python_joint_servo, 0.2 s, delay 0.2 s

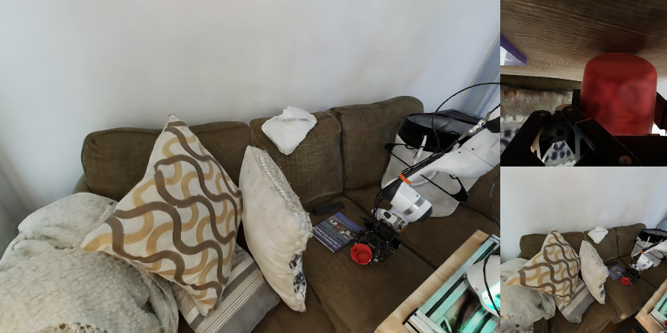R joints -64 81 23 -112 15 139 -157, 318 -3 62, -6 87 -49, -100 -5 4, 66. Camera 63 743 873, 69 -47 -55, -52 -85 7
arm.servo_j([-1.113, 1.417, 0.401, -1.953, 0.267, 2.418, -2.742])
arm.gripper.move(0.066)

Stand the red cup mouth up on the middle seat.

arm.servo_j([-1.111, 1.460, 0.429, -1.902, 0.243, 2.414, -2.744])
arm.gripper.move(0.025)
